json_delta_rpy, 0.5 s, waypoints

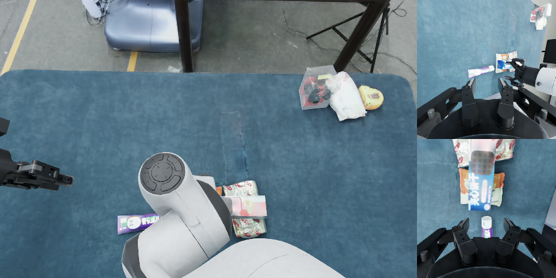R 372 23 110, 0 1 -100, -100 -5 0, 70. L 413 262 257, -2 -58 -82, -1 -82 58, 45. Camera 242 -42 867, 39 -2 -92, -3 -100 1

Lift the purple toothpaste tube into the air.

{"right": {"position": {"x": -8.0, "y": 80.5, "z": -30.5}, "rotation": {"roll": -0.4, "pitch": 0.2, "yaw": 2.1}}, "left": {"position": {"x": -0.3, "y": 0.2, "z": 0.2}}}
